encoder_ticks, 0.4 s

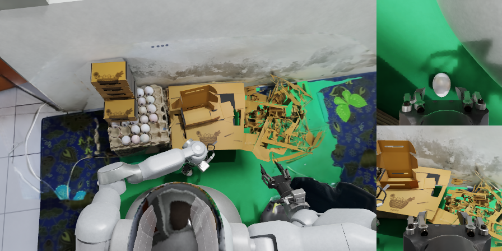R joints -81 -31 -27 137 72 43 25, 296 -329 382, 77 23 -60, 29 -96 0, 60. L joints 30 -77 42 -77 54 21 84, 302 -6 68, -9 7 -99, -75 65 11, 61. Camera 72 -9 1478, 32 2 -95, 8 -100 1
1122,1691,1740,3604,2863,2536,2334,60,2391,1167,2522,1175,2659,2289,3004,61

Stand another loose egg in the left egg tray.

1122,1691,1740,3604,2863,2536,2334,61,2381,1156,2583,1252,2604,2289,2920,62
